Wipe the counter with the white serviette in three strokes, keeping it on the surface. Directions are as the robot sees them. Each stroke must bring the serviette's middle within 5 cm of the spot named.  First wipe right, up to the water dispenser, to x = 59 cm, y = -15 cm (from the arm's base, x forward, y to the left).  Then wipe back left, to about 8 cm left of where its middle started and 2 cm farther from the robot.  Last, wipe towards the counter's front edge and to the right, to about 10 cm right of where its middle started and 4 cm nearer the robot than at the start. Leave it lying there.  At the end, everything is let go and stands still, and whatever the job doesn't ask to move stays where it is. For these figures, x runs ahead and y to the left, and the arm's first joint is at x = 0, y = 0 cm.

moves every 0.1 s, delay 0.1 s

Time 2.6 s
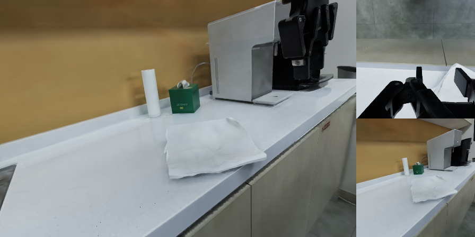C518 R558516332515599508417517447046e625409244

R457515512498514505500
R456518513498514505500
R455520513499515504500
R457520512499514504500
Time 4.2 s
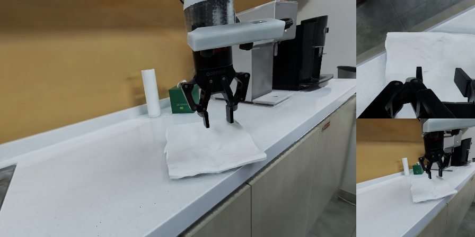C518 R518538341502600500401502488046e599412279

R484509505501505501500
R486508505501504501500
R486507504501503501500
R487507504501503501500
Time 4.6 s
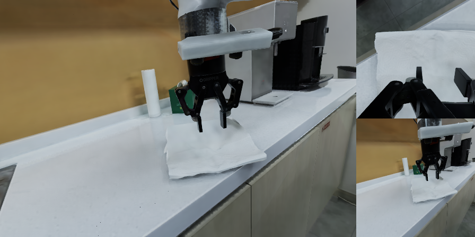C518 R515541342501600499400501492046e596413282

R488506504501503501500
R490504504
R492503504
R494501503
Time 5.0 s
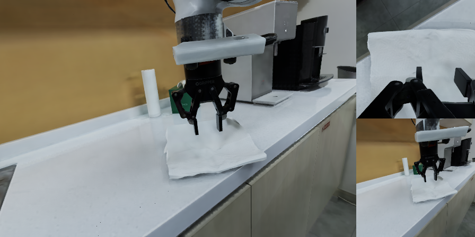C518 R513542342500600499400500494046e595414283

R495501503
R496501502
R496501502
R496501502
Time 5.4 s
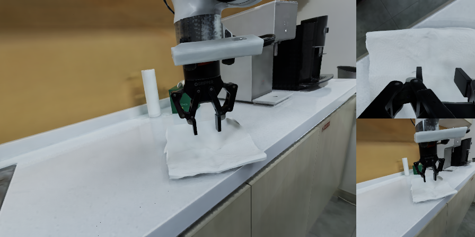C518 R512542343500600499400500494046e595414284

R497501501
hold
hold
hold
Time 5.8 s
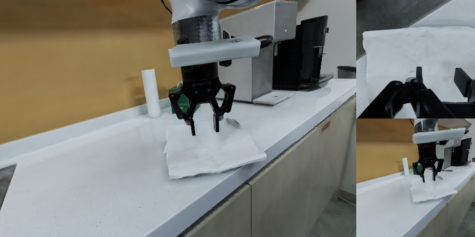C518 R511542343500600500400500495046e594415284

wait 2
R501514505
R501528509
R502542512
R502550513
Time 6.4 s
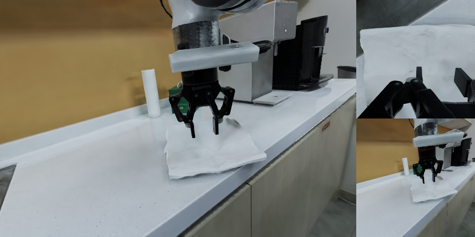C518 R511547344500600500400500494046e592416287

R502545510
R500536506
R498529504
R498525502
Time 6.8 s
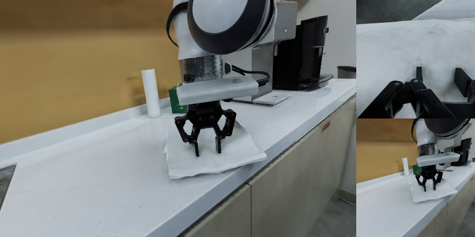C518 R512559346500600500400500494046e588420293

R505518508
R513517515
R524516524
R535515532
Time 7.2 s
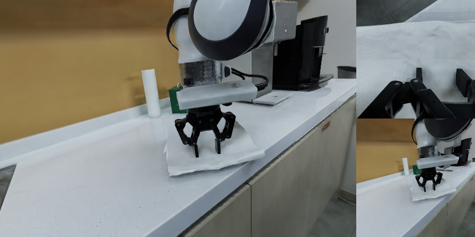C518 R512560348500600501400500495046e588421294

R540516533
R547516534
R551516533497498498500
R549517528497498498500
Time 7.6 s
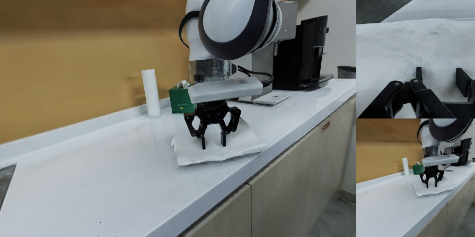C518 R519559357499600503400499496047e590421296

R550517528497498498500
R551518527496499499500
R549518524496499499500
R550519525496499499500
